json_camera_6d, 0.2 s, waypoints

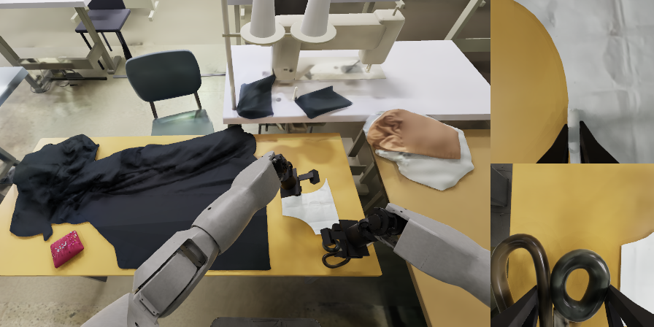R 281 258 755, -31 55 77, -8 -83 56, 53. L 193 111 904, 48 50 72, -2 82 -57, 9. Base. Head 0 58. Camera 834, -3 -55 -83
{"right": {"position": [0.281, 0.258, 0.755], "rotation": [-0.946, -0.113, -0.303, -0.079, -0.828, 0.555], "gripper": 0.053}, "left": {"position": [0.193, 0.111, 0.904], "rotation": [0.876, -0.262, -0.404, -0.015, 0.823, -0.567], "gripper": 0.009}, "base": [0.000, 0.000, 0.000], "head": [0.000, 1.011]}

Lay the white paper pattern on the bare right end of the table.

{"right": {"position": [0.281, 0.257, 0.755], "rotation": [-0.946, -0.112, -0.303, -0.079, -0.828, 0.555], "gripper": 0.012}, "left": {"position": [0.193, 0.107, 0.906], "rotation": [0.876, -0.263, -0.404, -0.012, 0.826, -0.564], "gripper": 0.000}, "base": [0.000, 0.000, 0.000], "head": [0.000, 1.011]}
